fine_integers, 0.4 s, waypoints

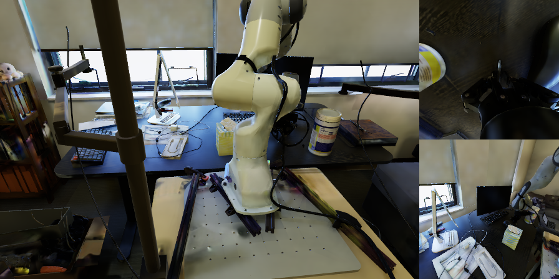R 425 -295 17, 0 0 -100, 52 85 0, 28. Camera -666 205 628, 87 -9 -48, -11 -99 0
42472,-29516,1677,8474,30232,28,2788

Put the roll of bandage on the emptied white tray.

42452,-29431,1785,8478,30251,-55,2795
